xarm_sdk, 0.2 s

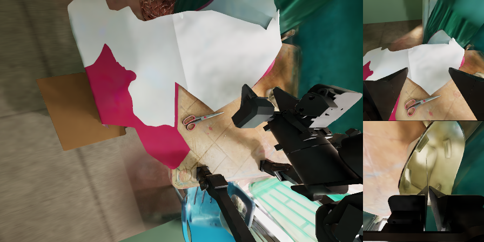R 175 -385 132, 23 -18 -96, 70 -65 29, 1. L 354 195 299, 79 -2 -61, -1 -100 2, 86. Camera 298 445 515, -7 -25 -97, 2 -97 25
right.set_servo_cartesian([175.2, -384.6, 132.2, 163.3, -1.5, 47.4])
right.set_gripper_position(9)
left.set_servo_cartesian([353.9, 194.8, 299.1, 178.1, -52.3, 1.2])
left.set_gripper_position(850)

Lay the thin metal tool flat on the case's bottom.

right.set_servo_cartesian([178.9, -381.8, 127.6, 163.2, -4.0, 44.9])
right.set_gripper_position(0)
left.set_servo_cartesian([353.9, 194.8, 299.3, 178.1, -52.4, 1.2])
